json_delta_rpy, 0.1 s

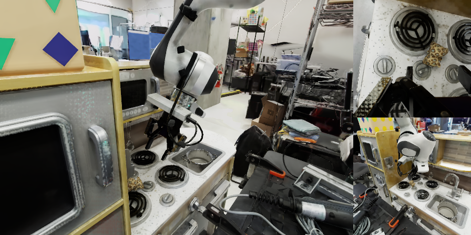R 615 55 218, 15 46 -88, 96 15 24, 67. Camera 237 398 543, 61 -71 -36, -75 -66 5

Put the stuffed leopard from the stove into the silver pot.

{"arm": {"position": {"x": 1.8, "y": 2.1, "z": -5.0}, "rotation": {"roll": 0.3, "pitch": 0.4, "yaw": -0.8}, "grip": 0.75}}
